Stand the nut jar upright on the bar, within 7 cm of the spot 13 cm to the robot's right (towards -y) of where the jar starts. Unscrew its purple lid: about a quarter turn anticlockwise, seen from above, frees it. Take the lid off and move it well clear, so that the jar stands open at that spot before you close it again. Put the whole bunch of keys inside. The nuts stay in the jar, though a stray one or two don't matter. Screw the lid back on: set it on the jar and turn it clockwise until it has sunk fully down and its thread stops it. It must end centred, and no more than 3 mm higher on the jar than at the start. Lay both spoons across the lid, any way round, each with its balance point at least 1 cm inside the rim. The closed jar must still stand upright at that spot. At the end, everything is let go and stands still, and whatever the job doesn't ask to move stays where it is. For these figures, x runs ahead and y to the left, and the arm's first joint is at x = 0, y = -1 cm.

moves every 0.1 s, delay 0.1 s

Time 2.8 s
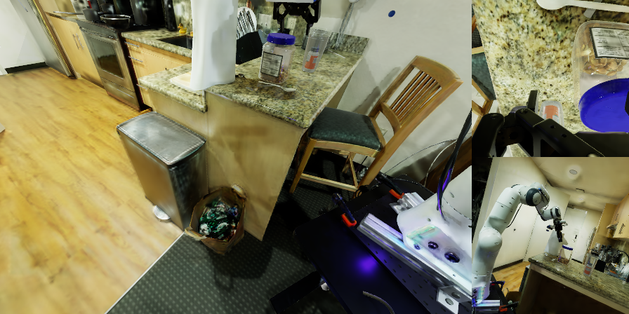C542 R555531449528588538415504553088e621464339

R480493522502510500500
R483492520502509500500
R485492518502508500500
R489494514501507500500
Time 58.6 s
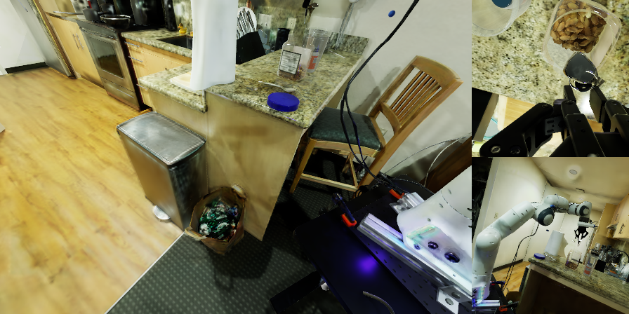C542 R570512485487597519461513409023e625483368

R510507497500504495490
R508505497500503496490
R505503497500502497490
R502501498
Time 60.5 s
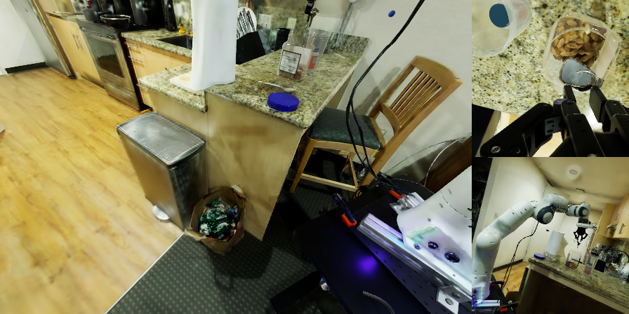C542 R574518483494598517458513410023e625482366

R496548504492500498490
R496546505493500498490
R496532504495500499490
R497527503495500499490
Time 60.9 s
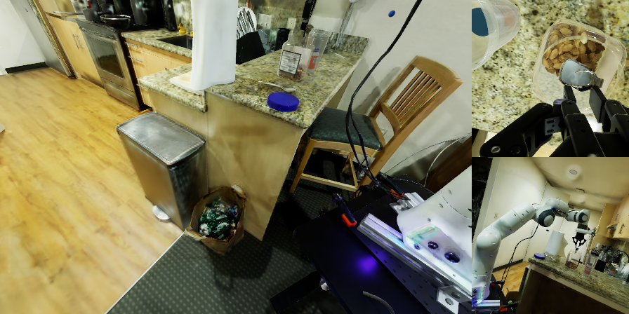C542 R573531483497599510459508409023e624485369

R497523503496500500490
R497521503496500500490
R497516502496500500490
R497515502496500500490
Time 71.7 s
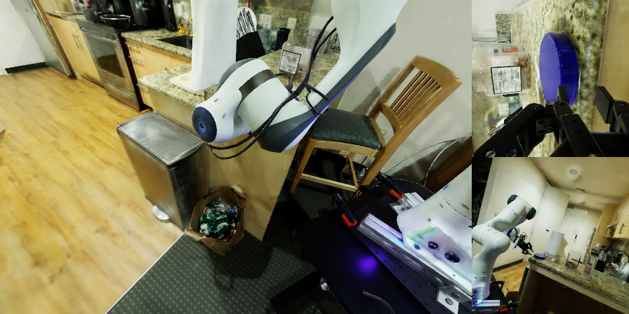C542 R537576393554530578483596476035e590481339

R502498500
R501498500
R501498500
R501498500
R501498500
R501498500
R501498500
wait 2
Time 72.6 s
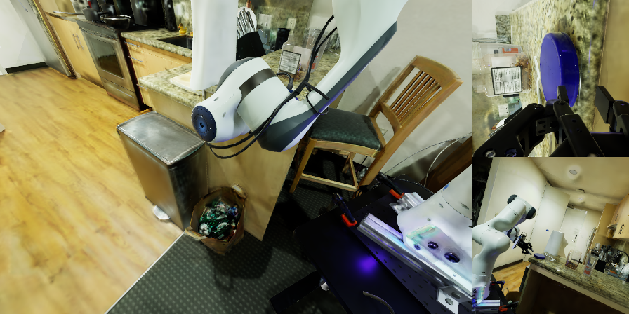C542 R537576393555530578483596476035e590481339

hold
hold
R504502505
R506502509
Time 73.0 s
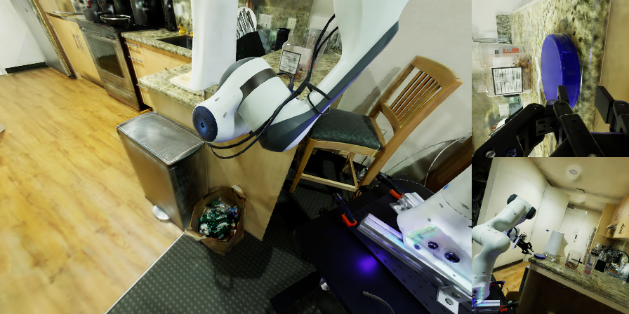C542 R537576392555529579483596476035e591480339

R506502510
R506502512
R504503512
R503503512
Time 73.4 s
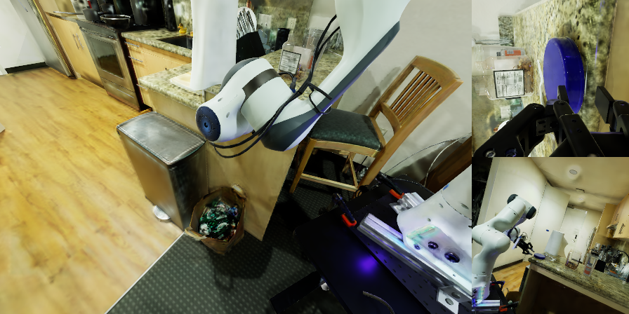C542 R539575394555528578484596477035e591480339

R503503512
R503503513
R501503512
R499502510
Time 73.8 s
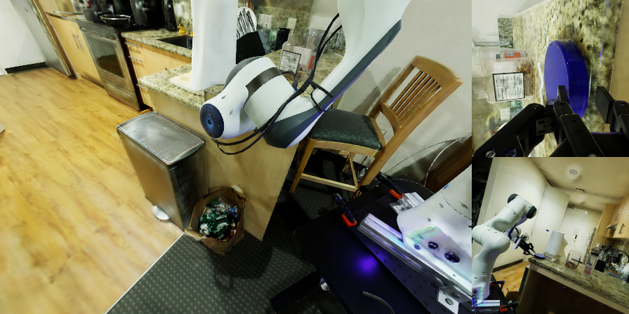C542 R542576396556529578483596477035e592479339

R497502507499497500500
R496502506499497500500
R496502506499497500500
R496502506499497500500
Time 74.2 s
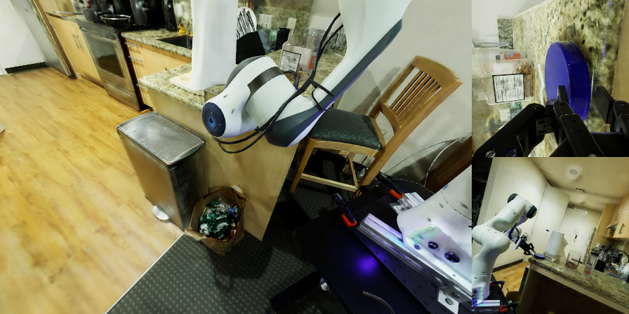C542 R542576397556529578483596477035e593479339

R496501505
R498501504
R498500502
hold
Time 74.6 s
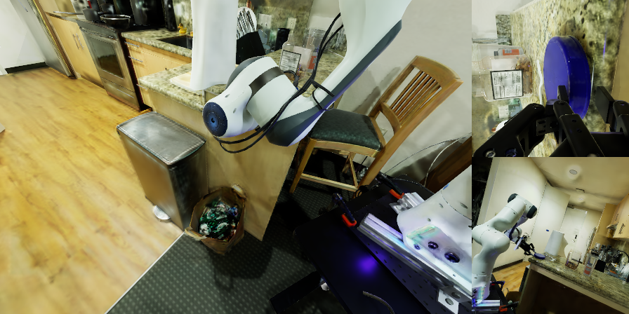C542 R541576398554529579484596476035e593479340

hold
R500500499500500500465
R500500499500500501465
R500500499500500501469
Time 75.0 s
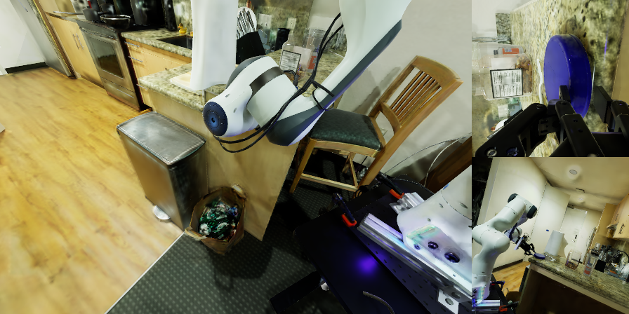C542 R541576398554529579484596476027e593479340

R500501499500500500477
R501502499500500500477
R501501499500500500477
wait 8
R501479501
R501457503500501501490
R505442515498503501490
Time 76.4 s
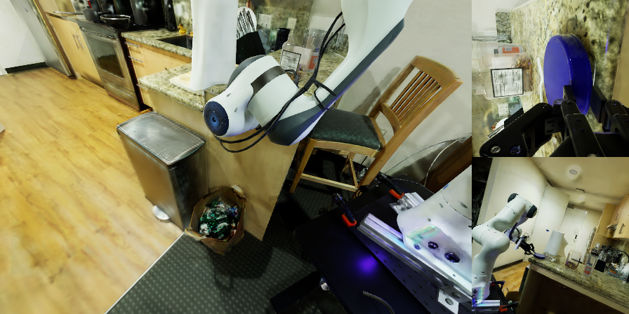C542 R541575399553529579483596476023e595477339

R510434526497505502490
R515436538495507503490
R516442546493508504490
R516447551492509505490
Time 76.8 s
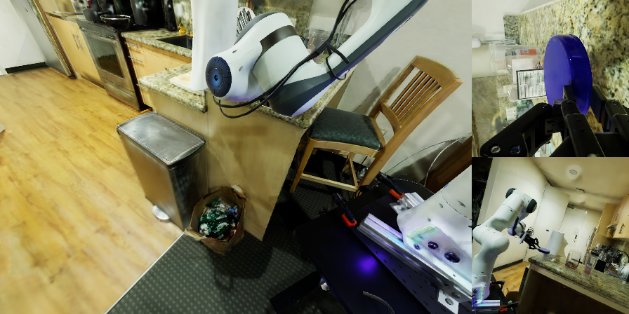C542 R545555408556532576480595475023e603470335

R515449553492509505490
R513450553492509505490
R511451552492509505490
R510452551491509506490
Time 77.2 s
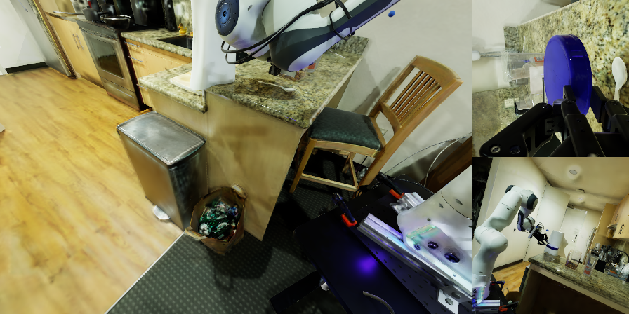C542 R551539424561538570474593473023e609467335

R510453551491509506490
R508461549492507505490
R507469547493506505490
R505479542494505504490
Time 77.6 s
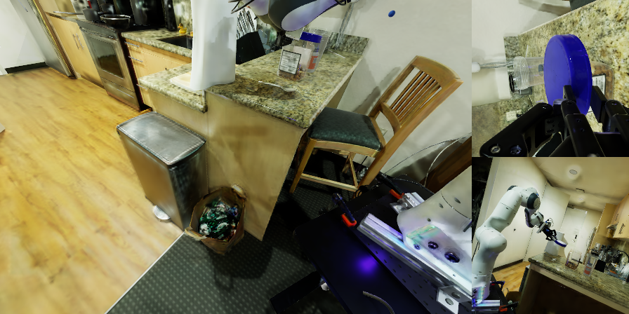C542 R557525438564544563468590471023e612467337

R504489543494504503490
R504496546495503502490
R504500548495503502490
R505503552496502502490
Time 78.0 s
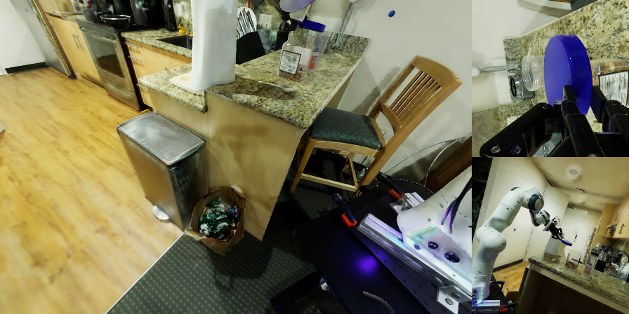C542 R561521448565547560465588469023e612468340

R505504554497501501490
R505504554
R501503542
R500504537
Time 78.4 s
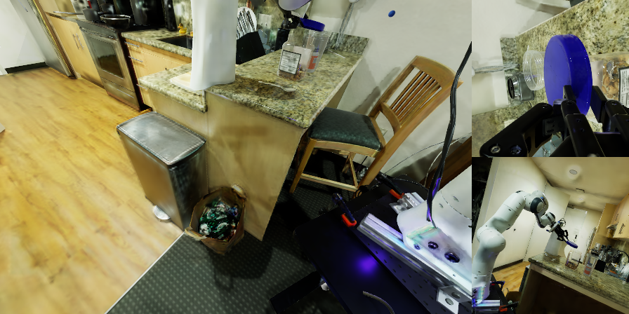C542 R566522463565549559463587468023e611471347

R499505533
R499505531
R499505529
R499504525
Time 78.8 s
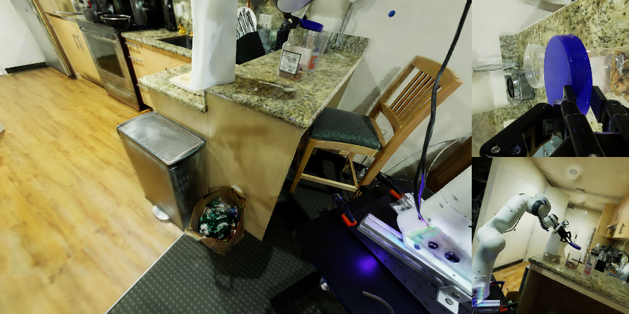C542 R567523469565549558463587467023e611474351

R498505522
R497506518
R497507517
R497508516
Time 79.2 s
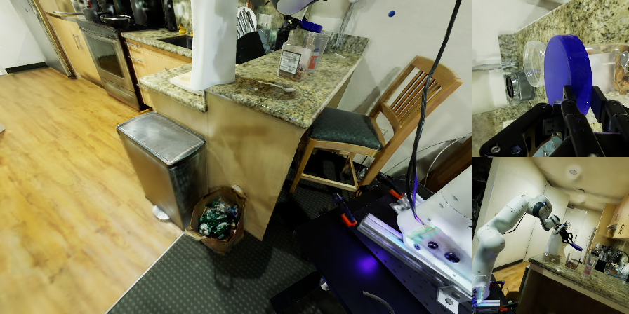C542 R568525472565549558463587467023e610476353

R498508516
R498507516
R498505514
R497503512
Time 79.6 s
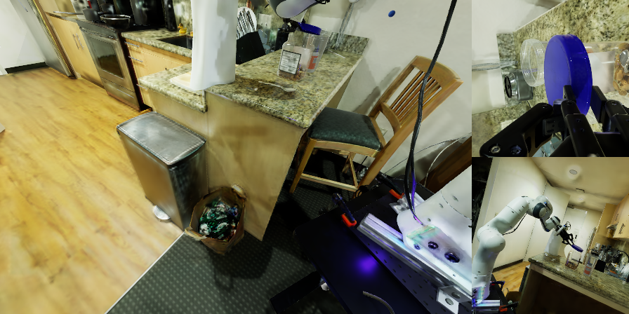C542 R568527474565550558463587467023e610476354

R497501510
R496500510
R496500509
R497501508
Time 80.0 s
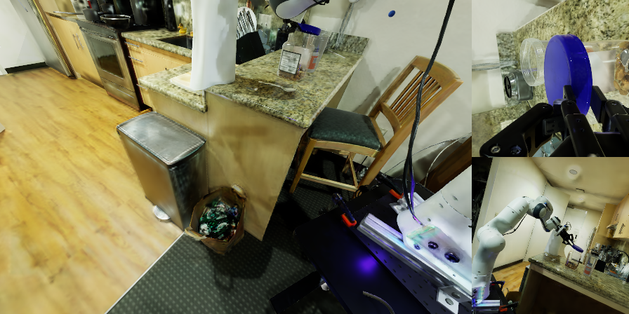C542 R568527475564550558463587467023e610477355

R497501506
R497500503
R497499500
R498498498
